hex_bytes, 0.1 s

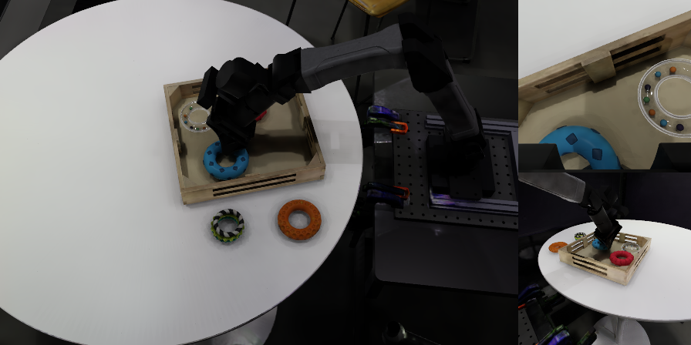R -64 1051 689, -63 78 -6, 11 17 98, 27. Camera 1071, 0 86 51, 100 0 0

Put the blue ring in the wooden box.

8058048038017FE7F16B0
